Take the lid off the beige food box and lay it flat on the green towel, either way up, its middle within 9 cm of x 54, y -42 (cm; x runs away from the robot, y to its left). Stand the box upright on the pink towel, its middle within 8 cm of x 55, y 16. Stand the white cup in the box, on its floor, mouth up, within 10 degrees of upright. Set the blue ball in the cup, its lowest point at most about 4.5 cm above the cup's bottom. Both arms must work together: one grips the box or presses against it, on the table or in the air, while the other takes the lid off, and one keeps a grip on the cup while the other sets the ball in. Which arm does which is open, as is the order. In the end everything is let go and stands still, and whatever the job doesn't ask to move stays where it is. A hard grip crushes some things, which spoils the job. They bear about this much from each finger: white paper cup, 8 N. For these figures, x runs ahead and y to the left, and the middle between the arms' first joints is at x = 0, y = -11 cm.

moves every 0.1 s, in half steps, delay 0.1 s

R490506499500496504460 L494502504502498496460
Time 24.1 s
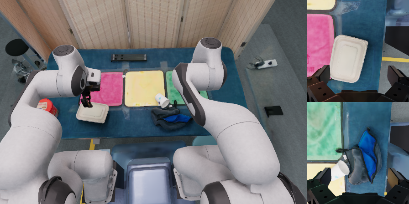C563 R550695359499600501503501400085e557614239 L426701352500600497506497400085e432613236

R480512500501492508460 L487502507502494494460
R458524501503484516460 L475506516505488486460
R444532501504480520460 L468510522507484483460
R436534501504478522470 L460512527510482479460
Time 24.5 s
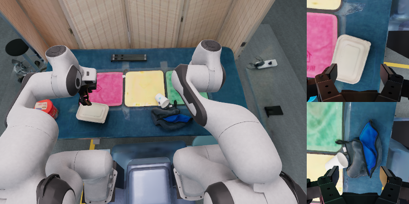C563 R544698359491600502512503401057e559614239 L422701354506600501513500401060e431613237

R438534503504478522480 L462512525510484481460
R440534503504478524490 L464510527510484481460
R440534503504478524500 L464510527510482479462
R438534501506478523500 L462510527510482479471
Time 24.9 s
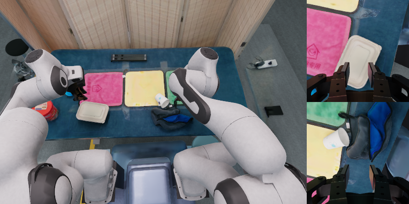C563 R530705358474596502527509404032e565613243 L414703360520597510527504404025e429611240

R438532503508478523500 L460510527510482479480
R438534501510480523500 L462510527510482481488
R440534503510480523500 L462510529512484481500
R438534501510480523500 L462510527512484481500
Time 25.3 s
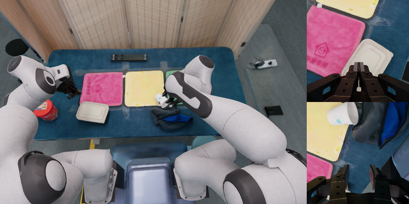C563 R518712358458591502540520411032e570611250 L406705365533592521541506409001e426610245

R438534503510480523500 L462510527510482479500
R438534503512480523500 L462510529510482479500
R438534503512482523500 L461508531510482479499
R438534503514482525500 L462510529510482481499
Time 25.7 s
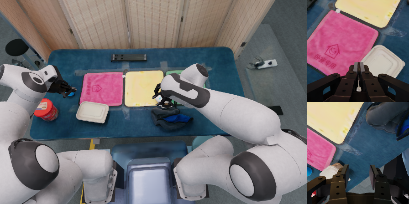C563 R504719358443582501549535420032e574609261 L397707370542584533554505416001e422608251

R440534503516482523500 L462510529512484481499
R439534505516484523500 L464508527512484481499
R437532505514484523500 L464508527510484481499
R439532507516486523500e438490567 L472506522507488487499
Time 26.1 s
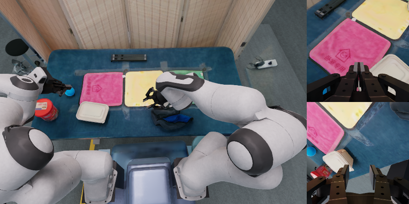C563 R492725358430571501551552431032e572607275 L389708375549575545566503425001e418607258

R439534507520486522500e423494560 L478506518505492488499
R437534505522488522500 L489504511503494492499
R438534503524490522500 L491502507
R439532505526492522500 L498500504
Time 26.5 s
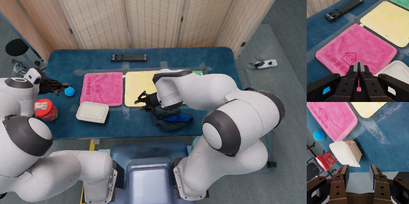C563 R479732358419559503548569446032e557606288 L385709378551570550570500429001e416607264

R439534505526492522500
R437534505526492520500
R439536505527494518500
R439536505527496514500
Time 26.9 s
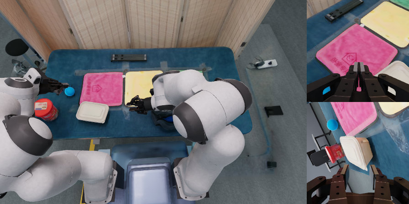C563 R466739358411544507539585464032e540610296 L385709378551570550570500429001e416607264

R439536505525496512500
R441536509522496506500
R449534510520498502500
R465522509512500501500
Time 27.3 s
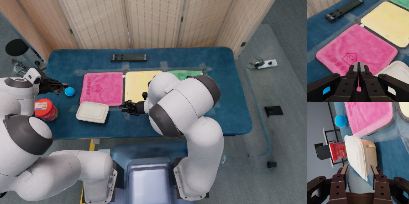C563 R454746359408536511534592481032e524616302 L385709379551570550570500429001e416607264

R472518504510500501500
R475516508510500501500
R473518506508500501500
R478516502506500498500
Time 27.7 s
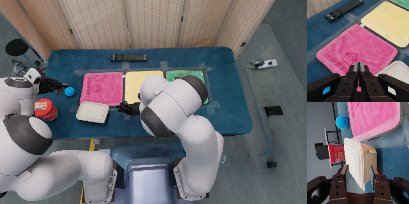C563 R448750361407535514533593488032e518620303 L385709379551570550570500429001e416607264

R486512503506500498500
R490508501
R488510503504500500500
R488510503
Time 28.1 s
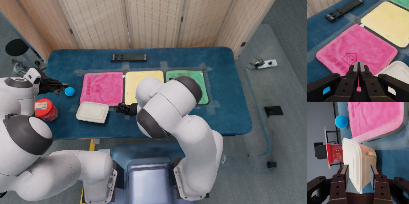C563 R445751361407535515534594491032e515622303 L385709379551570550570500429001e416607264

R486510503504500500500
R486510503504500498500
R490506501
R496504500
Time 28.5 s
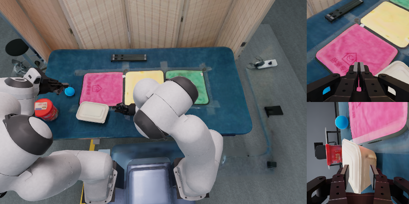C563 R443753362407534516534594494032e512623304 L385709379551570550570500429001e416607264

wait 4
R494504502
R486506501
R474510504
R470512504
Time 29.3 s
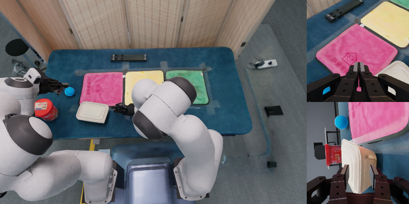C563 R441754362408535516534594494032e511624304 L385709379551570550570500429001e416607264

R478510504
R482508503
R484506503
R482506503
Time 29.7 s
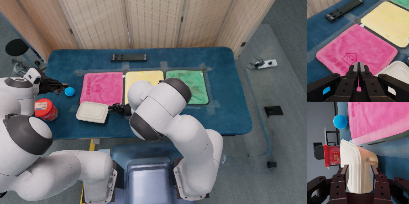C563 R436755362408535516534594494032e508626304 L385709379551570550570500429001e416607264

R484508503
R490504503
R488504501500498500500
R486506501
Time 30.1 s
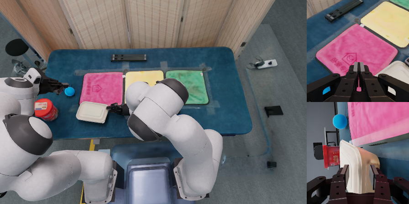C563 R434756363408535516534594494032e507628304 L385709379551570550570500429001e416607264

R488506501
R494504502
hold
hold
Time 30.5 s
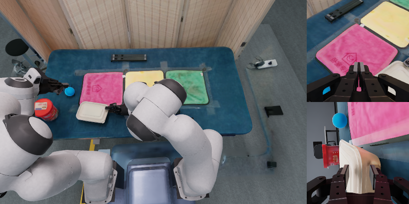C563 R432757363407535515534594495032e506629304 L385709379551570550570500429001e416607264

hold
R500500500500500500468
R500500500500500500468
R500500500500500500471
R500500500500500500481
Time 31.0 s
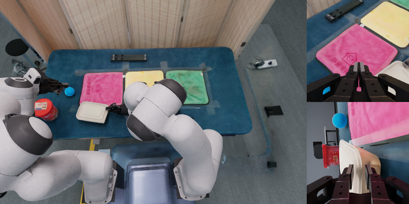C563 R432757363407535515534594495019e506629304 L385709379551570550570500429001e416607264

R502504498500500500490
R502504498500500500491
R502504498500500500491
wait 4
R502500498
R502498498
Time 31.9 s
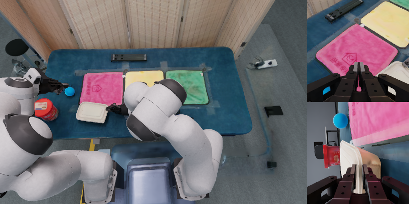C563 R432757363407534515534594495009e506628304 L385709379551570550570500429001e416607264

R502484500
R504468500
R503442508
R501424514
R502424526500500500492
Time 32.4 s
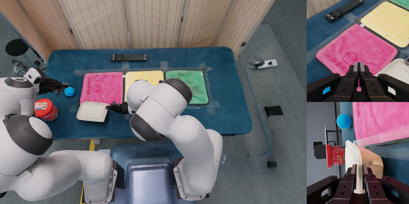C563 R433750364407535515534594495008e510624302 L385709379551570550570500429001e416607264

R503434534500500500493
R504448548500500502494
R505458557498498502494
R509474565498498502494
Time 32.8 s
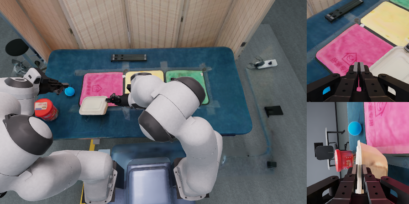C563 R434739372408535515535594495006e516620301 L385709379551570550570500429001e416607264

R508482571
R506490571 L504504498502500498499
R506490569 L508506499
R508490569 L514514497502498498499
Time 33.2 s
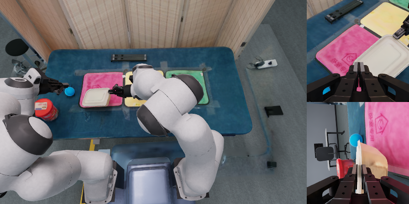C563 R437738386408536515535593495006e515623306 L386710378552569551570500429001e416607264

R508492569500496502494 L518516499502498498499
R508496571 L534528497504498496499
R508498573 L543534495506498495499
R505508557 L550542496508498495499
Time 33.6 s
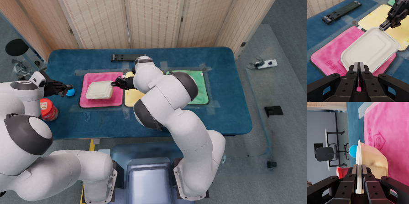C563 R440739400408536514535593495006e512628313 L391714378553567552571499429001e416607265

R503516540e495528534 L550542496508498495499
R500520530e497526532 L550544496506496495499
R499518532 L550546496506496495499
R500520526 L550544496508498495499
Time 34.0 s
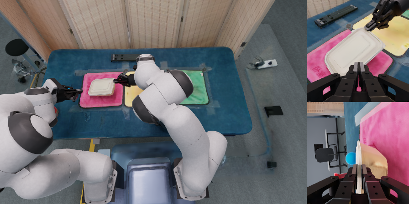C563 R441744408407535513535594495006e510634319 L402723377555561557572500430001e415607267

R499524518 L550544496508498495499
R497516510 L550544496509496493499
R497508508 L552544496509498493499
R498500506 L550548496509498493499
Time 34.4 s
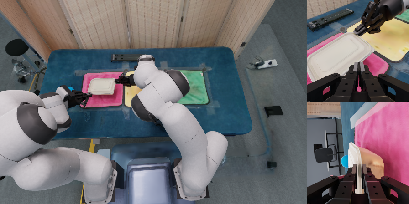C563 R442749410407535513535594495007e509638322 L413732376557555561573500432001e416607275

R498500506 L548548500507496493499
R496498506 L544552506509494493499
R496496506 L539554509511492493499
R496494506 L525558516511490493499
